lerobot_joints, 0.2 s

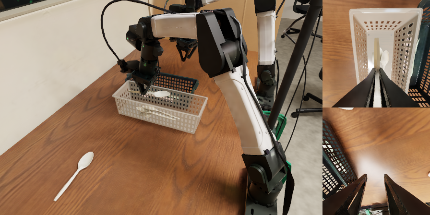R joints -4 105 87 -66 1 12, 362 -280 125, 8 -2 -100, -29 -96 -1, 38. L joints -30 128 117 -67 -4 -27, 429 29 110, 20 -2 -98, -2 -100 2, 9. Camera 120 633 540, 30 -74 -60, -93 -37 0
{"right_j1.pos": -3.5, "right_j2.pos": 105.2, "right_j3.pos": 87.0, "right_j4.pos": -66.2, "right_j5.pos": 0.7, "right_j6.pos": 12.4, "right_grip.pos": 42, "left_j1.pos": -30.3, "left_j2.pos": 128.2, "left_j3.pos": 116.6, "left_j4.pos": -66.7, "left_j5.pos": -4.0, "left_j6.pos": -27.5, "left_grip.pos": 10}

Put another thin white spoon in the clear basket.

{"right_j1.pos": -16.5, "right_j2.pos": 100.2, "right_j3.pos": 82.7, "right_j4.pos": -64.9, "right_j5.pos": 1.2, "right_j6.pos": 6.2, "right_grip.pos": 43, "left_j1.pos": -31.0, "left_j2.pos": 129.7, "left_j3.pos": 109.1, "left_j4.pos": -59.3, "left_j5.pos": -5.0, "left_j6.pos": -30.2, "left_grip.pos": 0}
